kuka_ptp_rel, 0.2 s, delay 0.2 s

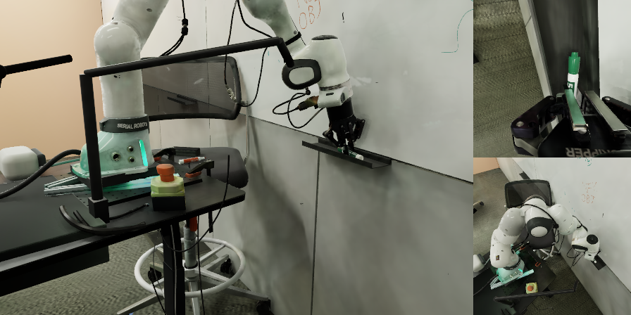R joints -29 32 -4 -119 25 168 57, 541 -369 74, 28 -11 -95, 88 -36 30, 17. Camera -445 -1053 385, 60 75 -28, 78 -63 0

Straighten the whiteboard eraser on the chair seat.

PTP_REL {A1 4.35, A2 -7.73, A3 -1.71, A4 -7.59, A5 -11.55, A6 -2.39, A7 -7.38}
GRIP(0.4)
